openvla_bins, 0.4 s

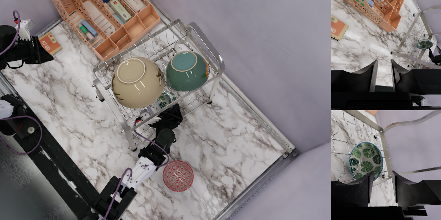R 23 -5 1487, 4 -89 46, 59 -35 -73, 44. L -453 -207 1450, 60 -28 75, 80 13 -59, 35. Camera 1592, 0 -25 -97

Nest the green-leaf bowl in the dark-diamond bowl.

128 128 128 128 129 128 132 128 128 128 128 128 128 107
